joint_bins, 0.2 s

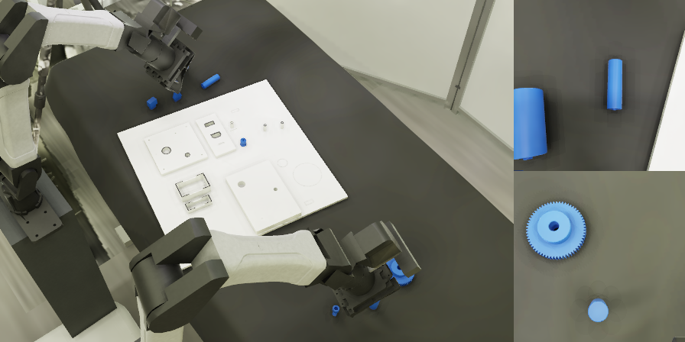R joints -16 98 64 -26 0 0, 363 -355 57, 48 -15 -86, -28 -96 1, 31. L joints 7 104 68 -22 0 0, 410 297 49, 54 6 -84, 11 -99 0, 26. Camera -62 -598 1098, 37 45 -81, 78 -63 0

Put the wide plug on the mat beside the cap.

128 128 128 128 128 128 110 117 124 134 117 127 128 89
